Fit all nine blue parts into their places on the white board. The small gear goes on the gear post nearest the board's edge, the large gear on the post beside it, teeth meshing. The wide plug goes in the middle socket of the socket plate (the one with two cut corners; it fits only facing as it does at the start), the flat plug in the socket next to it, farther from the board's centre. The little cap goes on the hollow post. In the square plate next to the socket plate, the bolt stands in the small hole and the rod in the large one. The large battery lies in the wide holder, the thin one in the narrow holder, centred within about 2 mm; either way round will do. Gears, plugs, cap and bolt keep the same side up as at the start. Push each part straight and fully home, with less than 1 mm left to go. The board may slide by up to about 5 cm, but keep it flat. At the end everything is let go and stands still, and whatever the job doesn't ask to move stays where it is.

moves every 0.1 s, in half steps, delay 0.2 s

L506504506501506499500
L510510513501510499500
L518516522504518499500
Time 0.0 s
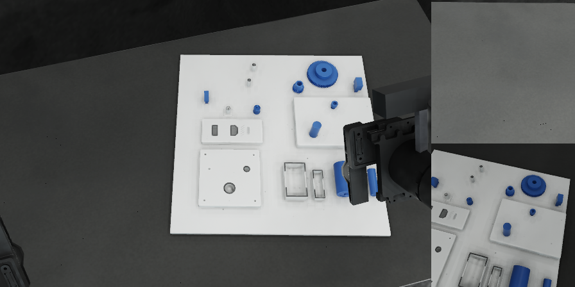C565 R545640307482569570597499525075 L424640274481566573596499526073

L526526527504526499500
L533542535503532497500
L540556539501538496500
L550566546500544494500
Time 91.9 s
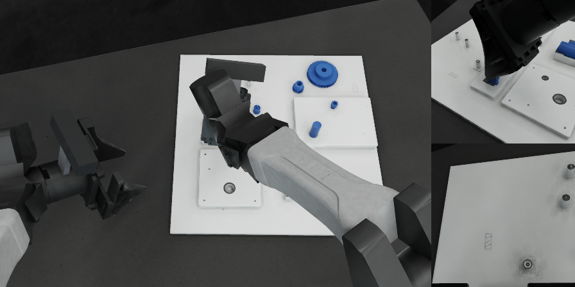C565 R493687346488570571599517499007 L460672317578540548552499415073

R507510519515504478494
R504510518515504478494
R503512517513504479494
R501514518510504485494
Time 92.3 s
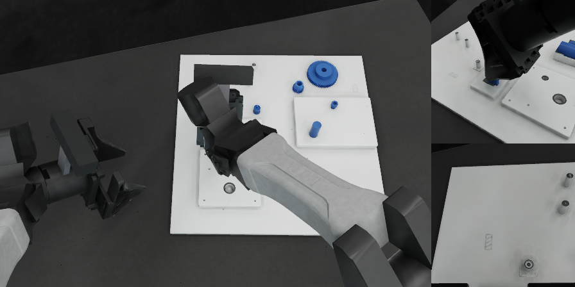C565 R493687346495567574600507501007 L460672317578540548552499415073

R501514518507504490494
R497516517504502496494
R494518517
R494518517
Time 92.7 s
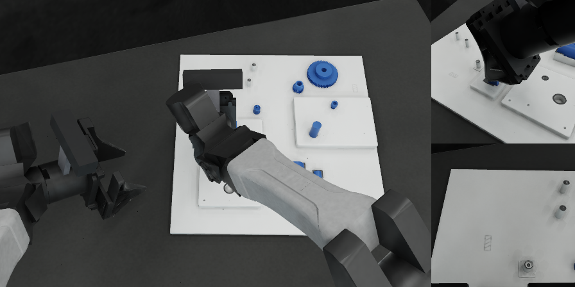C565 R493687346500564577600499500007 L460672317578540548552499415073

R494518517
R495518515
R495518515
R496518513
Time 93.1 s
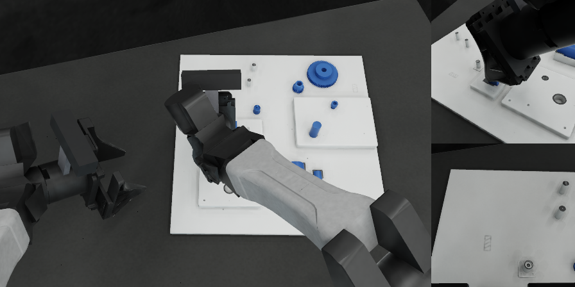C565 R492687346501563578600498500007 L460672317578540548552499415073

R496516510
R497516506
R497514503
R497514503
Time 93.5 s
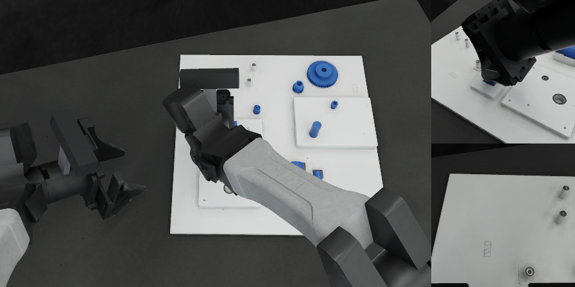C565 R492687347502562579600497499007 L460672317578540548552499415073

R497514500
R497512500
R497512497
R499508496
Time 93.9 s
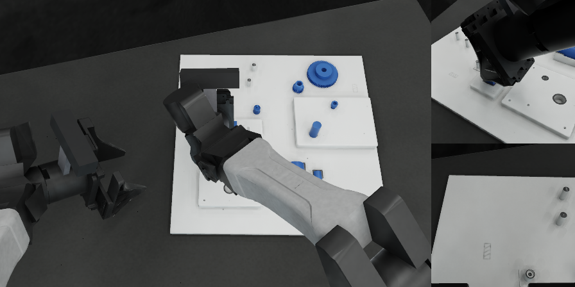C565 R492688348502561579600498499007 L460672317578540548552499415073

R497506494
R497506494
R499506493
R497506494
R497506494
R497506494
R497506494
R497504494
R497504494
R497504494
R500504494494490506494
R500504494491482511494
R499506493494492506494
R500506492499502499494
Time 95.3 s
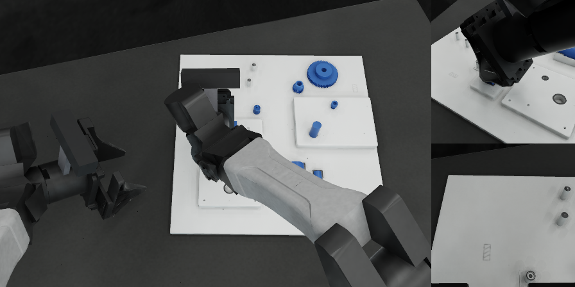C565 R492688348501562579600499500007 L460672317578540548552499415073

R500506492504514490494
R502508490507522485494
R504508493504516487494
R506508494501508496494
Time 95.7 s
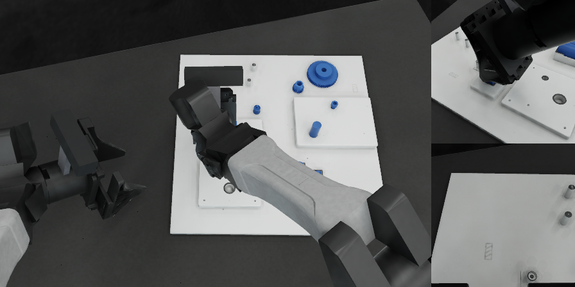C565 R492688349500563578600500500007 L460672317578540548552499415073

R506508494497500503494
R503510494497494506494
R500508492497494506494
R499504493497494506494
R499504493497496503494
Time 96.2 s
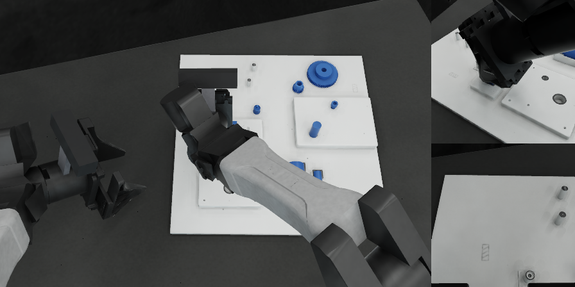C565 R492688349504561579600497497007 L460672317578540548552499415073

R499504493
R499504493
R499504493
R499504493
R499504493
R499504493
R499504493
R499504493
R500504494
R499504493
R499504493
R500504494
R500504494494488508494
R500504492491480514494
R500506492496488507494
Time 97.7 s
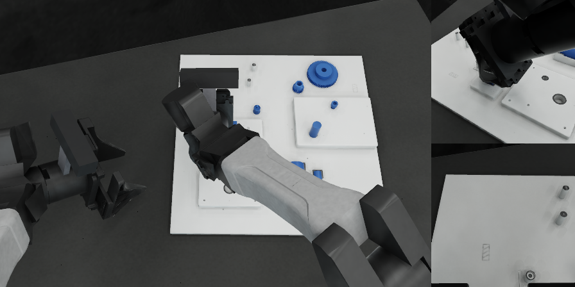C565 R492689349503562579600497498007 L460672317578540548552499415073

R499506490500500497494
R500508492504512487494
R502508490509520483494
R504508493504516487494
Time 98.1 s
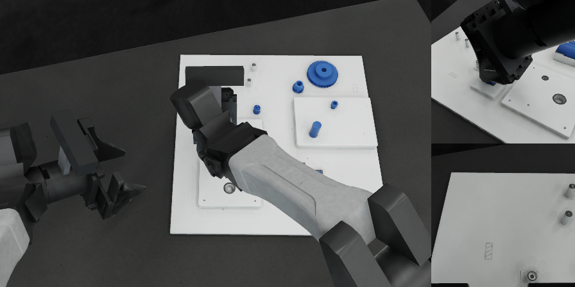C565 R492689349498563577600501501007 L460672317578540548552499415073

R506508494501508496494
R506508494497500503494
R504510493496494504494
R500506492496494504494
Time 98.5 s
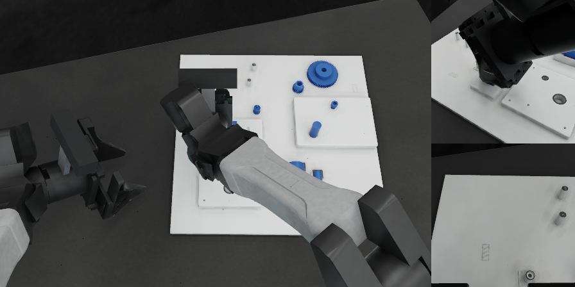C565 R492689349505561579600496497007 L460672317578540548552499415073

R502504493496494504494
R499504493496496504494
R499504493497496503494
R500504492497496503494
R502506493497496503494
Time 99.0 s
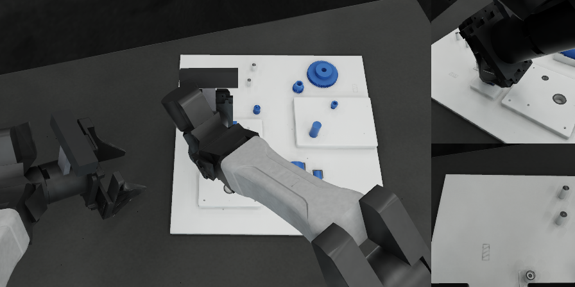C565 R492689349504562579600497498007 L460672317578540548552499415073

R500504494497496503494
R499504493497496503494
R500504492497496503494
R500504494497496503494
R502504493497496503494
R502504493497496503494
R499504493497496503494
R502504493497496503494
R499504493497496503494
R497478500503498506494
R497452506507500507494
R494422508513500510494
R493392510517500514494
R493372510521500516494
R493352510524500519494
R493354510525502517494
R493354510527502516494
R494354511527504516494
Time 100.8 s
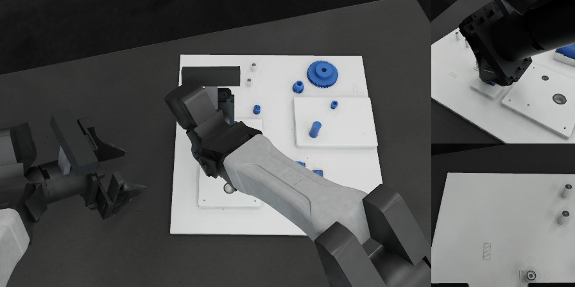C565 R492689349501563577600499499007 L460672317578540548552499415073

R496356513528504515494
R496356513528506515494
R496356513528506515494
R491378514520504517494
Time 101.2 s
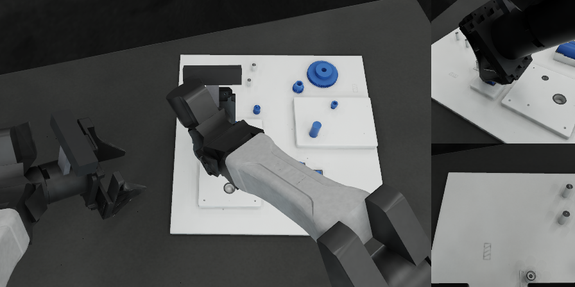C565 R492688348500564577600500500007 L460672317578540548552499415073

R489418508508504520494
R487464504494502520494
R487488501488500520494
R483490503487498521494
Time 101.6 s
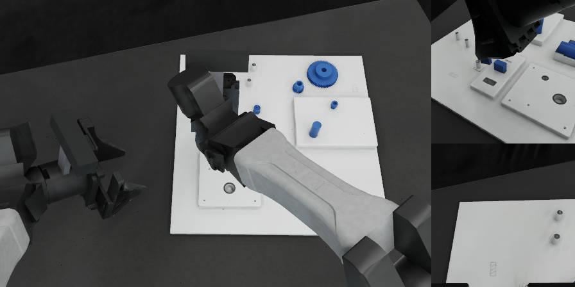C565 R492676349498560580600505499007 L460672317578540548552499415073

R486492508490500518494
R488494511491500517494
R487502513490500515494
R487510510487500515494
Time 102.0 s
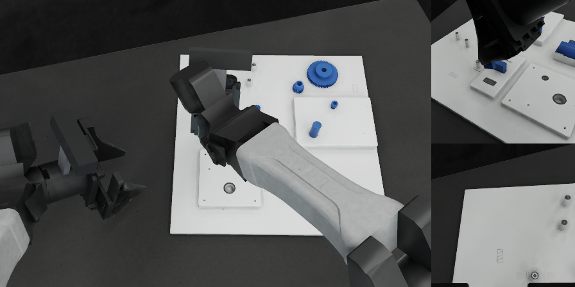C565 R491676347493566575599511499007 L460672317578540548552499415073

R487510510488500514494
R489508508488500514494
R490504510494500511494
R491500514498502510494
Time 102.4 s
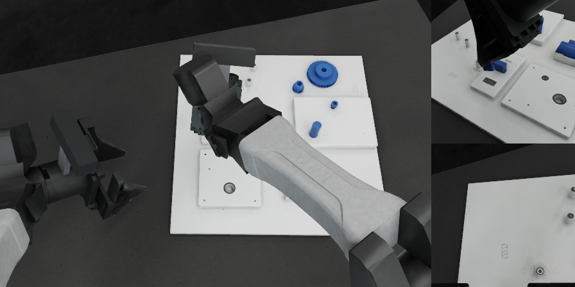C565 R490677346490570571599515499007 L460672317578540548552499415073

R491498517500502508494
R494498517501502507494
R494498517501502507494
R495498515503502506494
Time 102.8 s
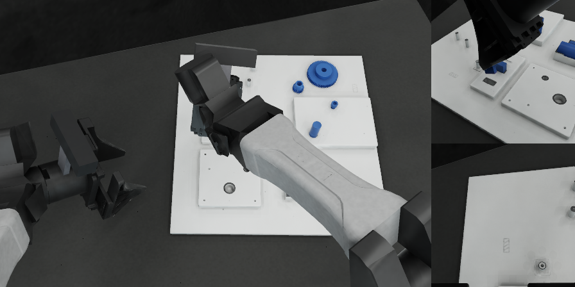C565 R489678345488571569598517499007 L460672317578540548552499415073

R496496513
R494496508
R493494507
R494494506
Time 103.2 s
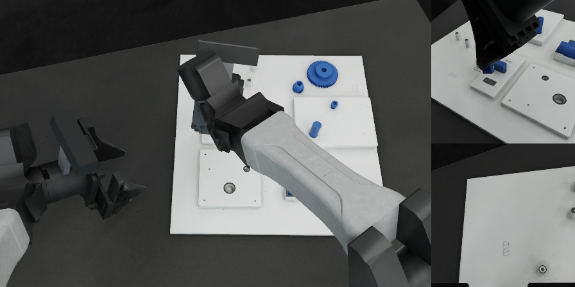C565 R489678347488572569598519498007 L460672317578540548552499415073

R494494506
R494494506
R496496504
R496496504
hold
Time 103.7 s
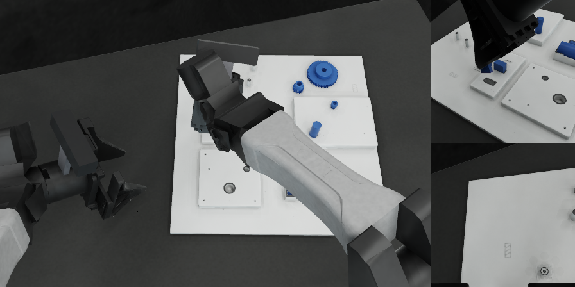C565 R489678347487571569598520498007 L460672317578540548552499415073

hold
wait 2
R508496500503500500494
R518492502506500503494
R523498500506500503494
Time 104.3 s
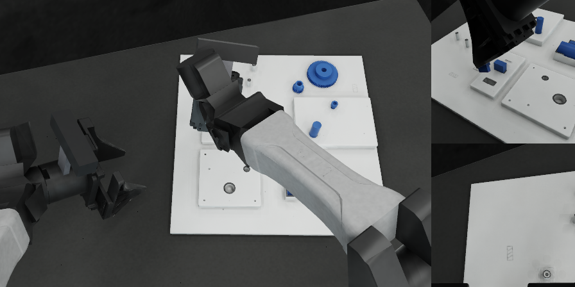C565 R489677348487570570598520498007 L460672317578540548552499415073

R531508495
R530510493
R520506495503498500494
R514502495
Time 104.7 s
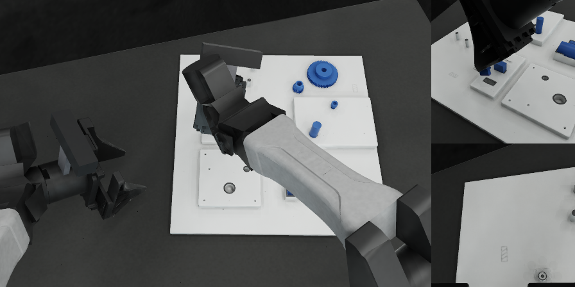C565 R490681348487570570598521497007 L460672317578540548552499415073

R511500495501496499494
R511504492
R514510492499496496494
R516516490497496494494
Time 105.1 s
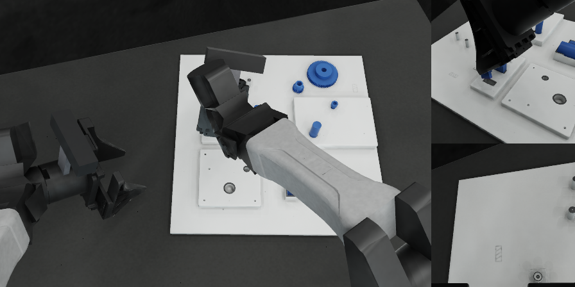C565 R491683349486569571597522497007 L460672317578540548552499415073

R519524488496496493494
R520528486494496491494
R520530486494498491494
R519532485494498491494
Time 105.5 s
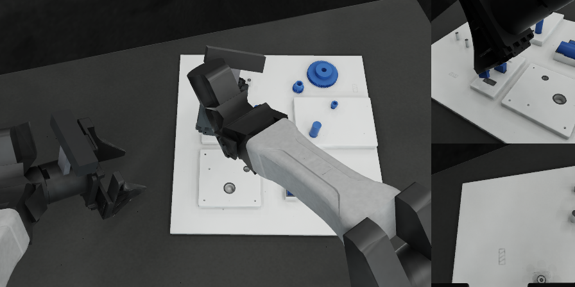C565 R490683349485568572597523498007 L460672317578540548552499415073

R519532485494498491494
R520532483494498491494
R521530485494498491494
R520530486494498491494
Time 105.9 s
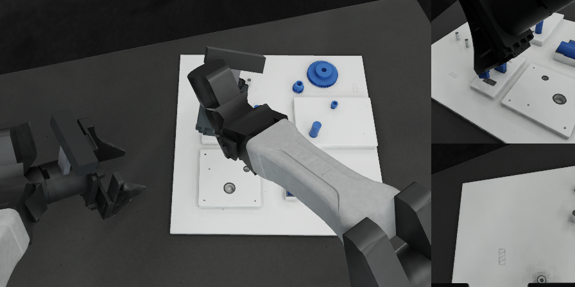C565 R490683349485568572597523498007 L460672317578540548552499415073

R520526486494498491494
R519526485494498491494
R519522488493498493494
R513512493496498496494
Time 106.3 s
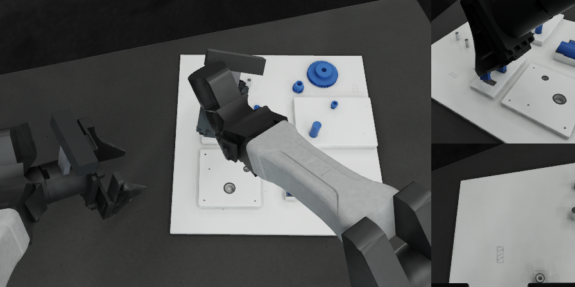C565 R491685349485569571597523498007 L460672317578540548552499415073

R509502497
R504502496
R500500494
R497498494
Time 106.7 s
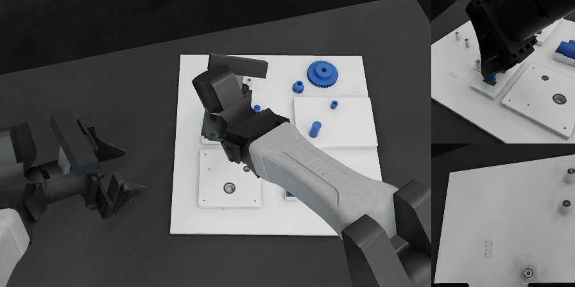C565 R493687348487570570598520498007 L460672317578540548552499415073

R499498496
R499498496
R499498496
R499498496
R500498497
R500496497
R499496499
R500494500493498498494
R503492503486494497494
R504492507487496498494
R508494514493498498494
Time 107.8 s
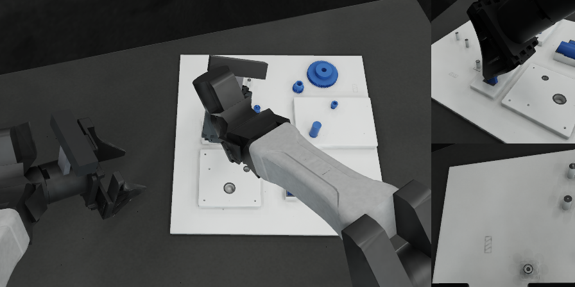C565 R493688347486572568598520499007 L460672317578540548552499415073

R513510513
R513516510
R507512513
R505510514
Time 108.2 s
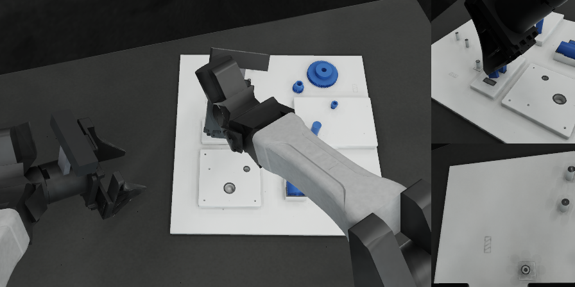C565 R494686347485574565598520500007 L460672317578540548552499415073

R503510514504500493494
R501510513509500486494
R500510511512500480494
R501510513515504475494
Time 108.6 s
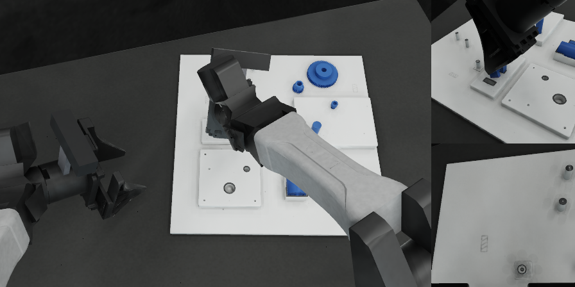C565 R495686347486575565598519500007 L460672317578540548552499415073

R496512513515504475494
R494512511515504475494
R495508515516504476494
R498504518517504478494
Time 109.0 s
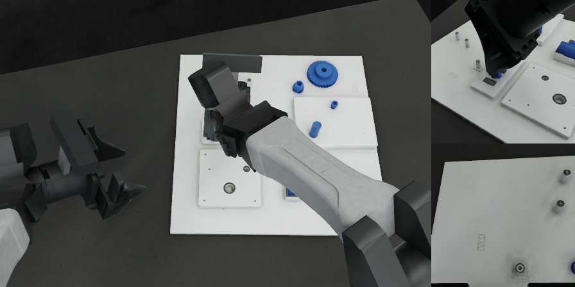C565 R495687346492573568600509502007 L460672317578540548552499415073

R497506520514504483494
R494508523512504489494
R493508521510504493494
R491510522509504497494
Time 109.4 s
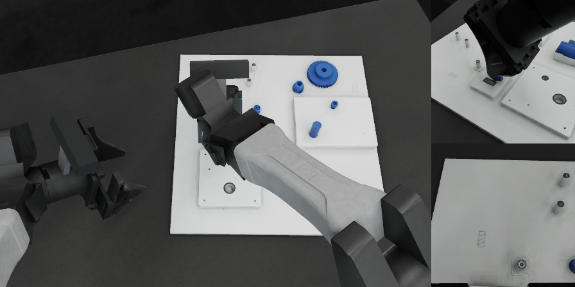C565 R495687346498571571600500502007 L460672317578540548552499415073

R491510520509504497494
R491510520507504499494
R493510521507504499494
R491510520507504499494
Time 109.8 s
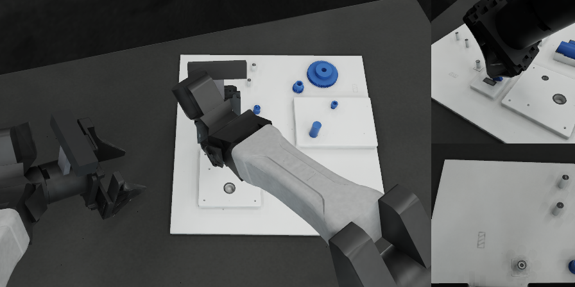C565 R494687346499570571600499502007 L460672317578540548552499415073

R491510520507504499494
R493510515506502497494
R496510510
R499510504
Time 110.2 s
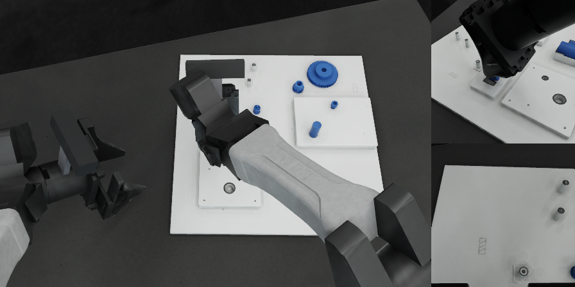C565 R494687348500568573600498501007 L460672317578540548552499415073

R501510501
R501510499
R503510497
R503510497
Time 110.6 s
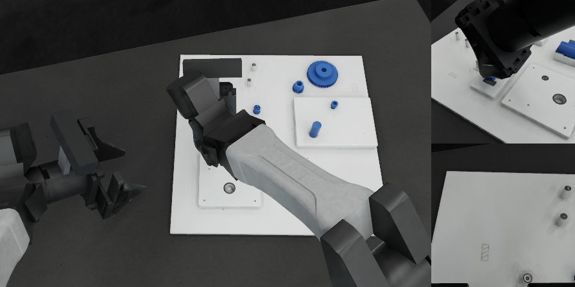C565 R493687349501567574600498500007 L460672317578540548552499415073

R503510497
R501510496
R501510496
R501508496
R501508496
R499506496497492506494
R497504497496484510494
R494506494497492506494
R499506490500504500494
R500500492504516493494
R502494493509524489494
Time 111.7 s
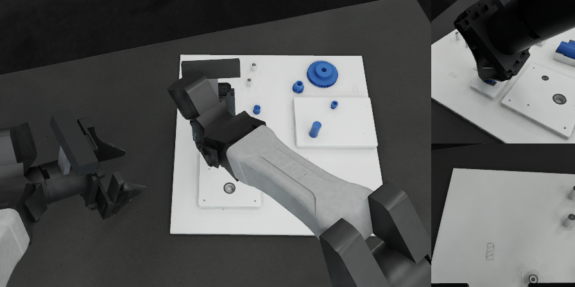C565 R492688349498567574600498504007 L460672317578540548552499415073

R506496497506518494494
R507498496500508503494
R504500496496500510494
R500502494496494513494
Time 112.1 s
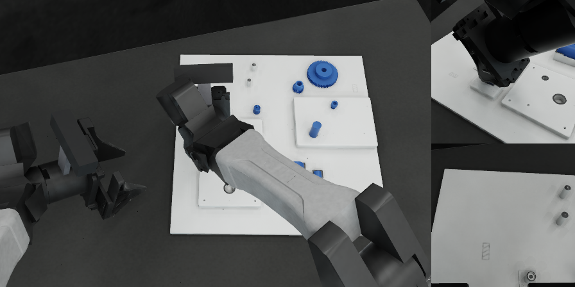C565 R492688349506565576600493498007 L460672317578540548552499415073

R501498496494494511494
R501496496494494511494
R501496496494496511494
R501496496494496511494
R501496496496496510494
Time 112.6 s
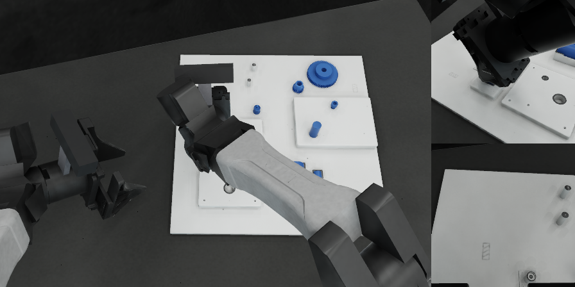C565 R492689349506565576600493498007 L460672317578540548552499415073

R501496496496496510494
R501496496496496510494
R501496496496496510494
R501496496496496510494
R501496496496496510494
R501496496496496510494
R501496496496496510494
R501496496496496510494
R501496496496496510494
R501496496496496510494
R501496499497498506519
R499496501501500501519
R497472503504500504518
R481452507508498514500
R480422508512498519500
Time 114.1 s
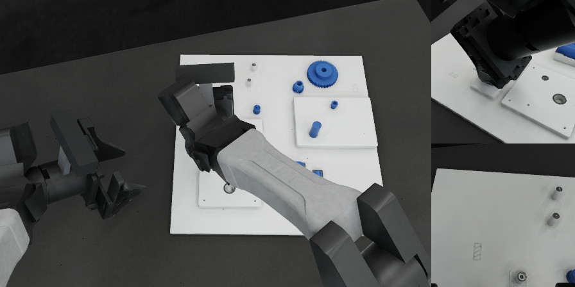C565 R494688349509564576599489497025 L460672317578540548552499415073

R477392511517498523500
R477372511519498526500
R477352511524498527500
R479354512524498527500
R503352509522498526500
R527360505519496523500
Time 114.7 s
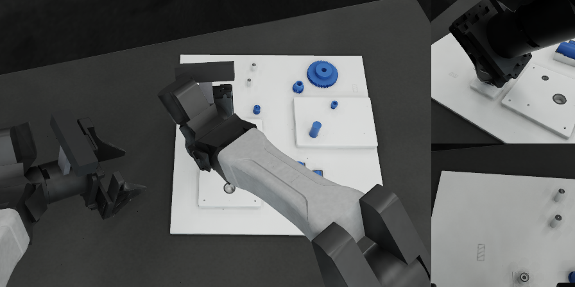C565 R493686349507564577600491499025 L460672317578540548552499415073

R557374501515496519500
R579386504515496516500
R568398507517496514500
R565402504517494514500
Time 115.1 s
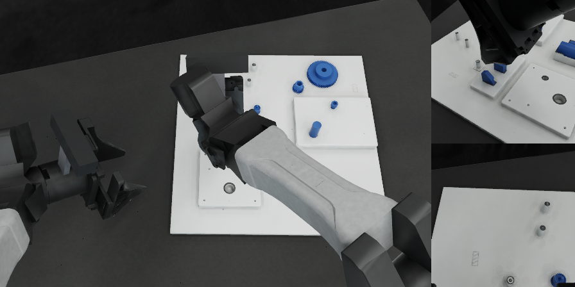C565 R498678348503563577600495499025 L460672317578540548552499415073

R559404501518490513500
R557404498518488513500
R566400500520490514500
R572400503520490514500
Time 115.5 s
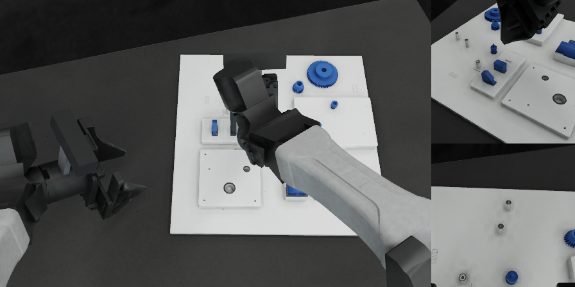C565 R511677346503565576600495500025 L460672317578540548552499415073

R566402500521488513500
R566414500518488510505
R568424495517486509505
R562432495514488509500
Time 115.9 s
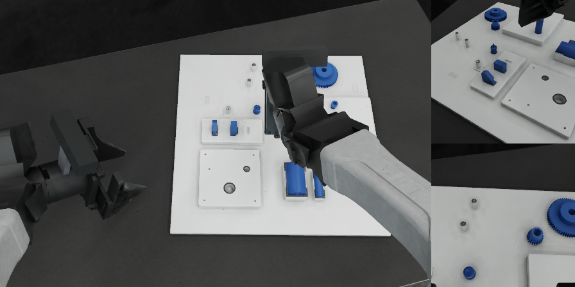C565 R524674345500566575600497502026 L460672317578540548552499415073

R567438494514488509500
R565440495514488509500
R557440495515486507500
R547440499515488507500
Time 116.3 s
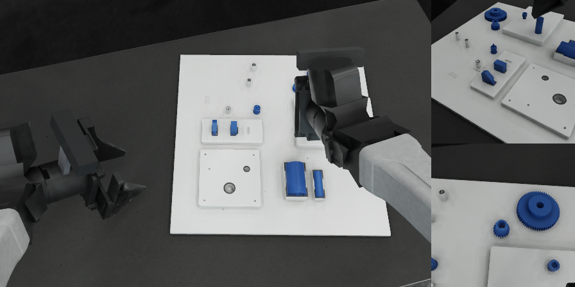C565 R537676344498568573600497505031 L460672317578540548552499415073

R534440503517488506500
R525438503518490507500
R523438503518490507500
R518436505520492506500
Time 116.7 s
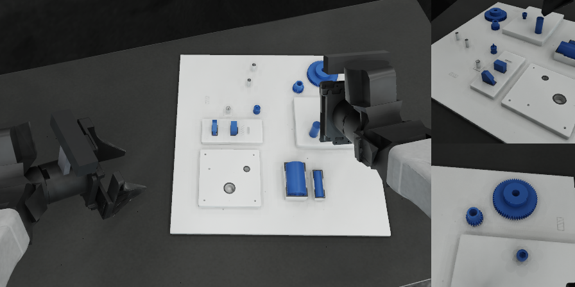C565 R546678343496571570600498508031 L460672317578540548552499415073

R514434509521494505500
R510434513521494505500
R508436517521494505500
R511438517521496505500
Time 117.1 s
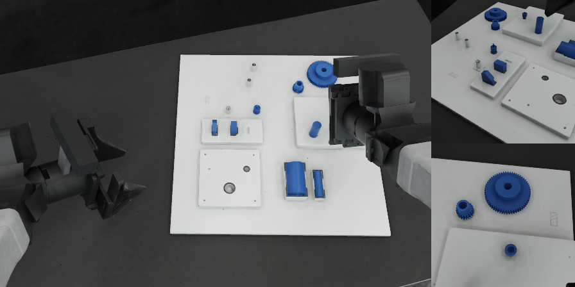C565 R549680342494572569599499510031 L460672317578540548552499415073

R512442519521496505500
R508442517520498506500
R504444516518498505500
R501446513517498503500
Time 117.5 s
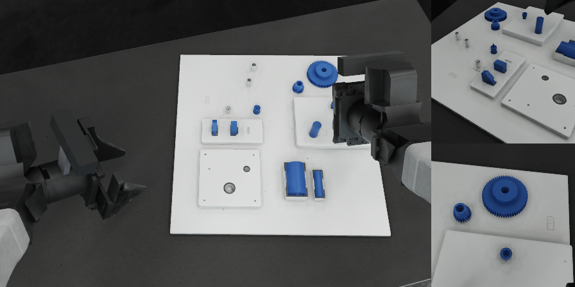C565 R551679343492571570599500511031 L460672317578540548552499415073

R500446511517498503500
R500446511517498503500
R500446511517498503500
R501448510517500503500
R501452507514500503500
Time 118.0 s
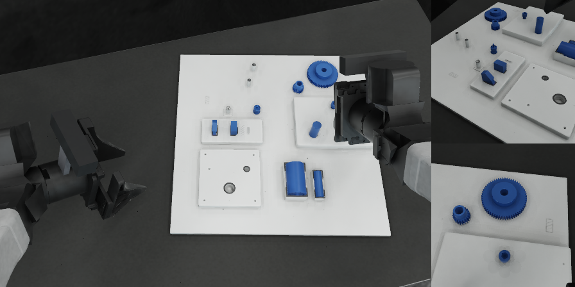C565 R551679344491570571599500512031 L460672317578540548552499415073

R501462504511500503500
R501484501
R500506497
R502516493
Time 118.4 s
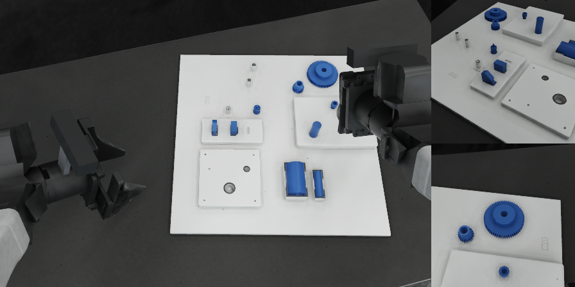C565 R551671346490564576599501512031 L460672317578540548552499415073

R500514494
R500510497
R500508497
R500508497
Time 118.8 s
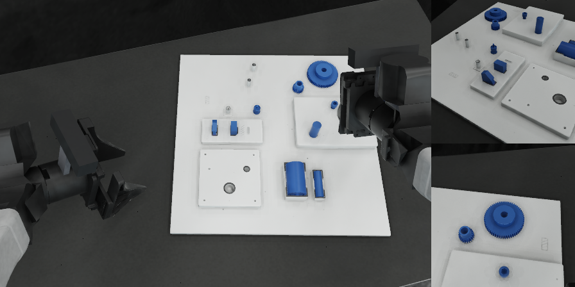C565 R551672345490564576599501513031 L460672317578540548552499415073

R500508497
R500508497
R500508497
R500508497
R500510511
R498514524
R498524541
R496524557
R495520566
R495514566508500500500
